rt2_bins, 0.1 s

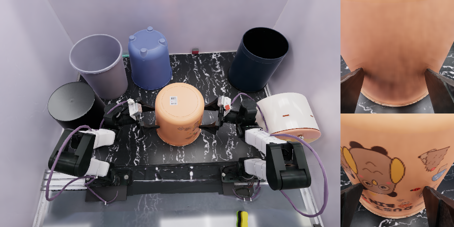R 236 -131 145, 23 97 -8, 97 -23 4, 88. L 240 89 143, 18 -98 -2, -98 -18 -1, 87. Camera -160 20 937, 47 0 -88, -2 -100 -1

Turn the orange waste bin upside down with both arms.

0 128 128 128 128 128 128 0 128 128 128 128 128 129 4
